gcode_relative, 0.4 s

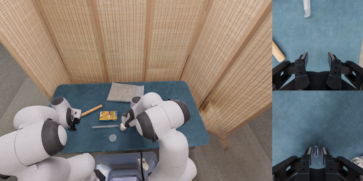R 428 -69 22, -1 0 -100, -70 72 0, 20. L 332 388 110, 0 -1 -100, -99 -10 0, 44. Camera -113 -68 1098, 64 1 -77, 4 -100 2

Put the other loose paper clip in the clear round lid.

T1 G91 G1 X-0.9 Y-0.3 Z-1.1 A-0.1 B0.1 C0.0 S20.1
